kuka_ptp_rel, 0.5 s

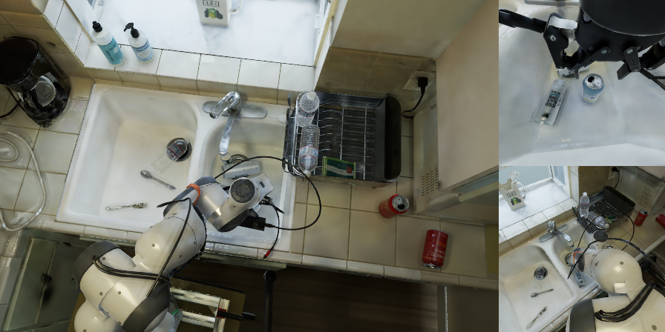R joints -9 4 -20 -143 7 157 -36, 447 -254 -38, 15 -4 -99, -1 -100 4, 88. Camera 175 -305 1289, 29 6 -96, 21 -98 0

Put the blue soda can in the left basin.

PTP_REL {A1 -1.36, A2 9.98, A3 3.89, A4 1.22, A5 12.86, A6 9.67, A7 -9.98}
